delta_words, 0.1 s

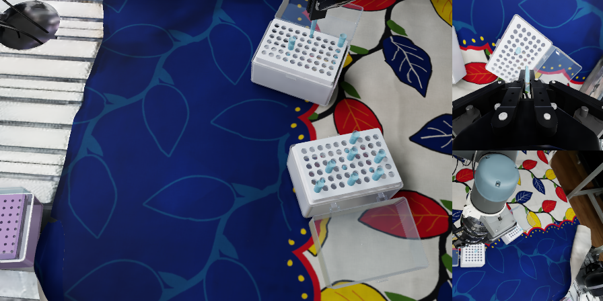R 120 450 440, 1 100 0, -22 0 98, 9. Camera 564, 0 89 45, 100 0 0

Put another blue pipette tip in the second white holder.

R right 2 down 15 near 1 tipaway 0 close 9
